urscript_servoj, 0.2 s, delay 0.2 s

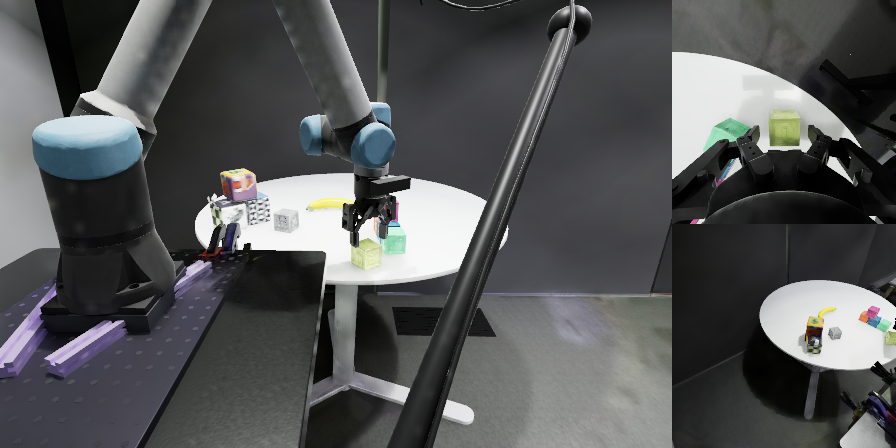R joints -242 -57 120 -153 -90 82, 356 -385 69, 0 0 -100, -58 81 0, 76. Camera -507 -319 436, 93 1 -36, 1 -100 0
servoj([-4.2233, -0.9985, 2.0996, -2.6708, -1.5711, 1.4389])
rq_move(27)

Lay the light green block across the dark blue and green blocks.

servoj([-4.2233, -0.9224, 2.0979, -2.7419, -1.5711, 1.4415])
rq_move(26)
